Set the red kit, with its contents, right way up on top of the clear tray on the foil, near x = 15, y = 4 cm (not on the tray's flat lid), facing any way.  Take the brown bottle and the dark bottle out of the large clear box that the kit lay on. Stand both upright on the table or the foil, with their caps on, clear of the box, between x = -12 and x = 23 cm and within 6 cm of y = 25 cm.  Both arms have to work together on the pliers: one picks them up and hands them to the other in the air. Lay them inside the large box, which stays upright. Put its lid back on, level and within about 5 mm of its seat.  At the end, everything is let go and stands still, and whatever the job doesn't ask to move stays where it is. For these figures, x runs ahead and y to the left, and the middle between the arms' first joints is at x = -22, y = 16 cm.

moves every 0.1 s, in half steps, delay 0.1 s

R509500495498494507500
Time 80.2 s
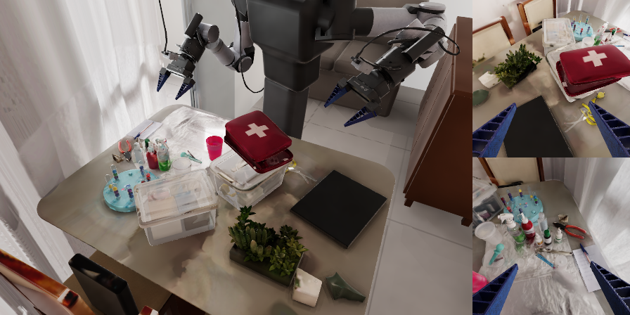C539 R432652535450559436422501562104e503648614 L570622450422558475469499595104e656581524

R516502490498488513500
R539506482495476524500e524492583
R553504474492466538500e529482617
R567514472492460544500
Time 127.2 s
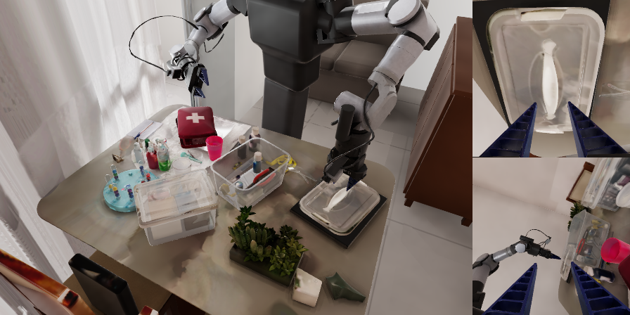C539 R472642524534498406468594486050e470619646 L585682438500600500430500572046e615563467

L511502500
hold
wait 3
L503510500
L501520501
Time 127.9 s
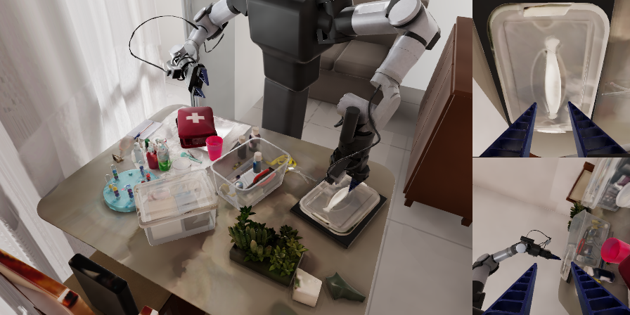C539 R472642524534498406468594486050e470619646 L587683437499600501430499571046e615563467

L501536501
L504548501
L506540500
L506528500499498499500
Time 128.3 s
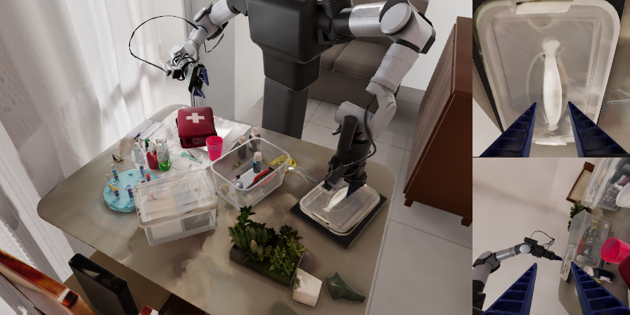C539 R472642524534498406468594486050e470619646 L586690438499600501430499571046e610566464

L503518500
L504512501
L501508499
L500508500
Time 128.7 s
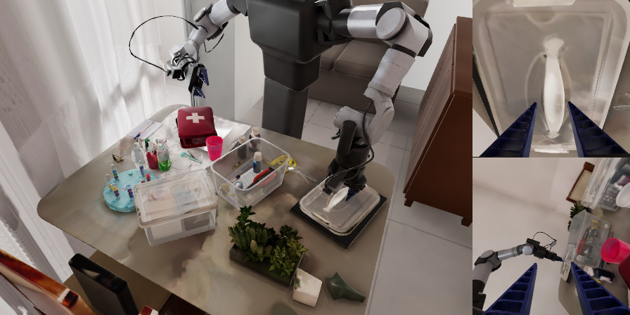C539 R472642524534498406468594486050e470619646 L587694438500600500429500571046e608567463

L500506500500500500460
L500504500500500500460
L503500503501500499468
L501498501501500499470
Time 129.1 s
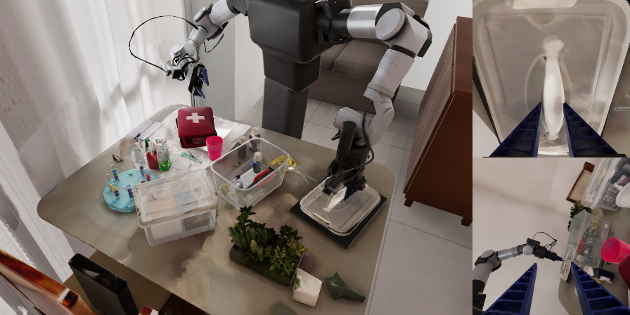C539 R472642524534498406468594486050e470619646 L587694437499600500429500570031e608568463

L501500501500500500470
L497500500500500500470
hold
hold
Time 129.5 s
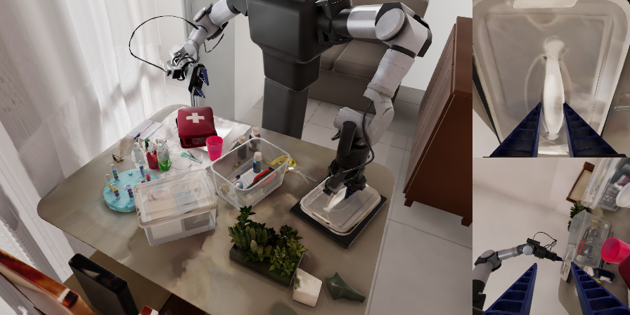C539 R472642524534498406468594486050e470619646 L587694438500600500429500571031e608567463

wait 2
L500488500
L500476500
L499446499
L497420500
L492400497
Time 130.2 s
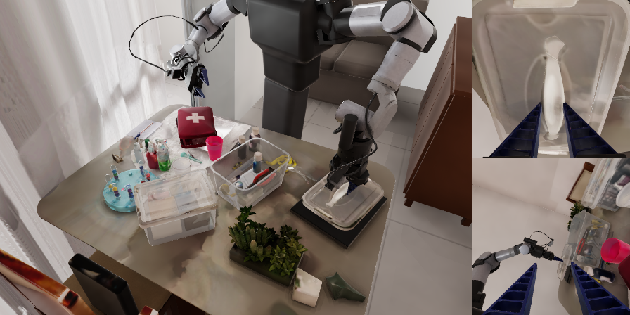C539 R472642524534498406468594486050e470619646 L588686438501600501429500570031e613564466

L486388497
L458394502
L432406510
L405440519
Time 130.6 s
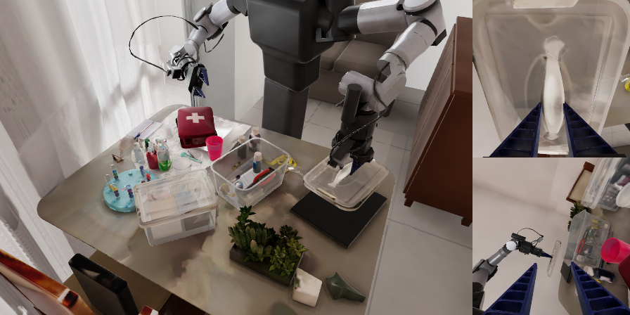C539 R472642524534498406468594486050e470619646 L584665439501600501428500570031e622561472

L393472525
L386490532
L386494529
L386494529
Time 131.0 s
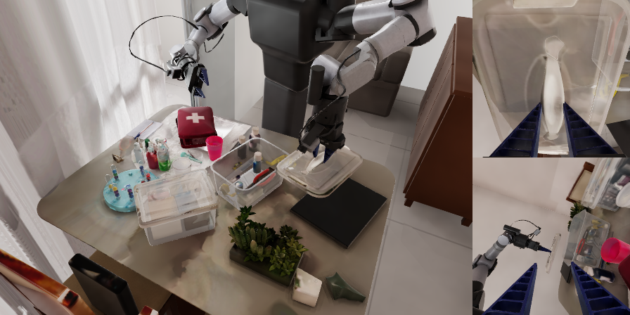C539 R472642524534498406468594486050e470619646 L562659445501600501428500570031e611558467

L386494526
L386496526
L385496527
L384494526
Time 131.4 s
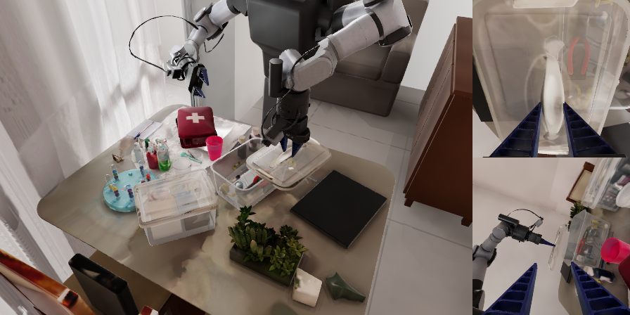C539 R472642524534498406468594486050e470619646 L539659452501600501429500570031e591557463

L385494525
L401502521
L416510520
L452530510
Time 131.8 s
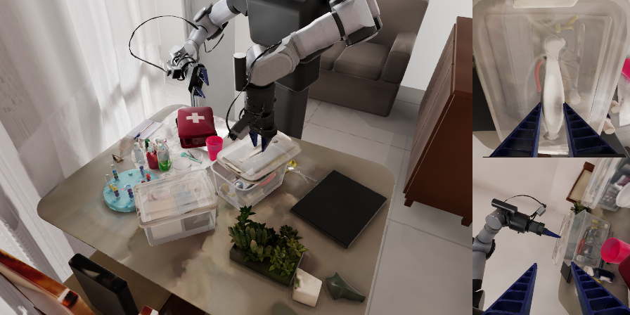C539 R472642524534498406468594486050e470619646 L517659457500600501429500571031e572558464

L479546504
L499544499
L501534499
L501522496
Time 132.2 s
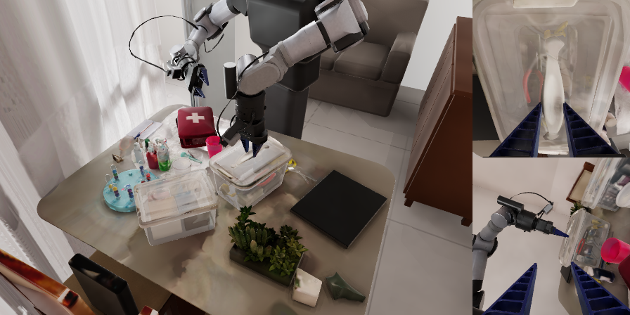C539 R472642524534498406468594486050e470619646 L512667459500600501429500571031e566562464

L501514499
L500510497
L500508497
L501506499500498500519
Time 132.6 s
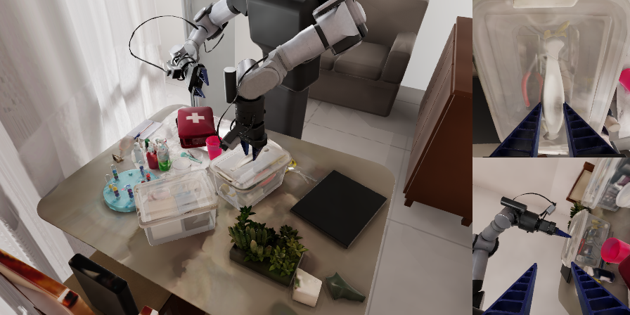C539 R472642524534498406468594486050e470619646 L512669458500600501429500570031e565563464

L501502499500498500519
L501502499500500500515
hold
hold
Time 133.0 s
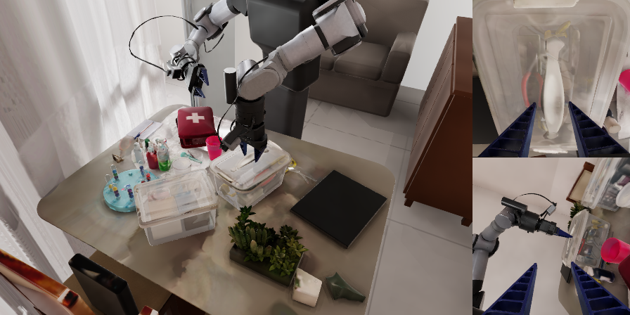C539 R472642524534498406468594486050e470619646 L513670458500600501429500570048e565564464

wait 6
L500490500
L500480500
L497456500500500500509
L496438501500500500509
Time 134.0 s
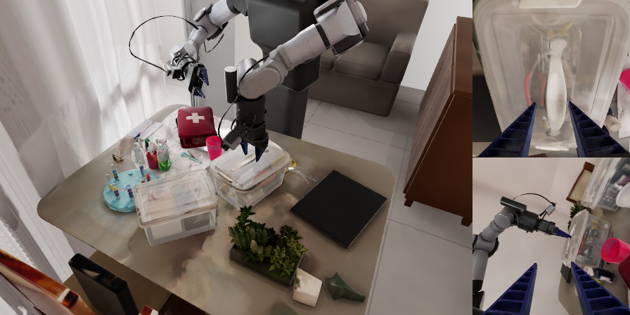C539 R472642524534498406468594486050e470619646 L513667458501600501428500570050e566562464

L491428503500500503511
L493428504500500503508
L494446503500502503507
L494466503
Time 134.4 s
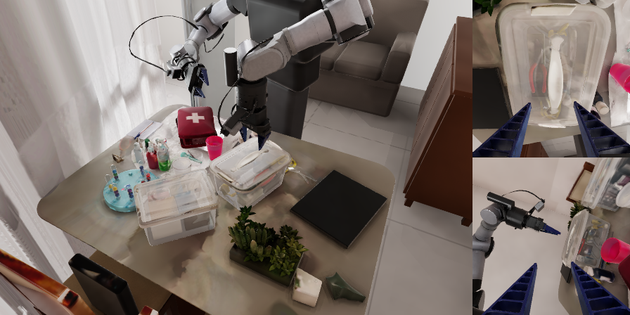C539 R472642524534498406468594486050e470619646 L513654458501600500428500570063e569557465

L499484504
L496492504
L496496504
L497496503
